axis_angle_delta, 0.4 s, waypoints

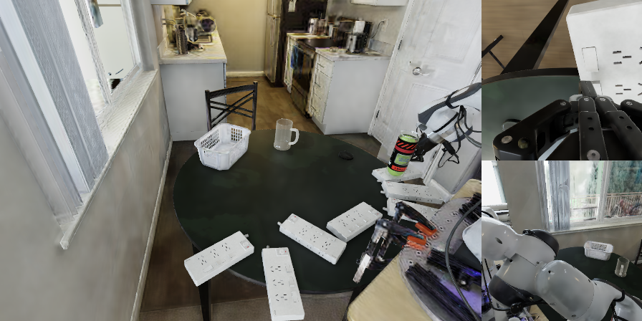R 411 -597 57, 40 12 -91, -77 58 -26, 0. Camera 56 644 738, 66 -51 -55, -60 -80 1

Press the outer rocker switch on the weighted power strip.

position: -0.2 -0.4 -0.2; rotation: -0.14 -0.36 -0.92 0.8; gripper: 0.0
